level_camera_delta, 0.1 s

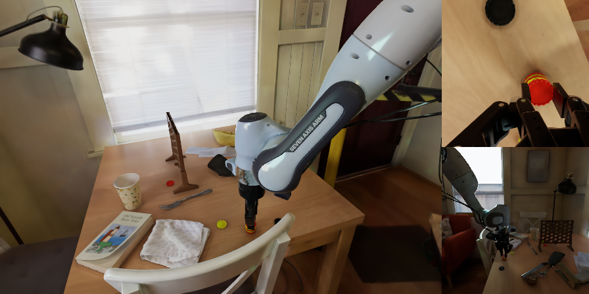R 64 547 528, 0 100 0, -20 0 -98, 31. Camera 584, -3 47 88, 100 6 0

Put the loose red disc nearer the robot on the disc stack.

R500500500500500500515
